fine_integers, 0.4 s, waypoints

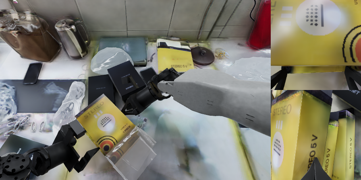R 439 -53 142, -26 74 -62, 59 -39 -71, 0. L 336 64 144, 46 -47 -75, -70 -71 1, 89. Camera 254 -105 639, 49 2 -87, 1 -100 -1
43871,-5270,14230,-20730,-8612,-558,0,33601,6364,14402,25002,-10192,9408,8936

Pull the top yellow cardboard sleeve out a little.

42658,-4844,15828,-20549,-8621,-671,0,33155,5383,14737,24848,-10378,9575,8936
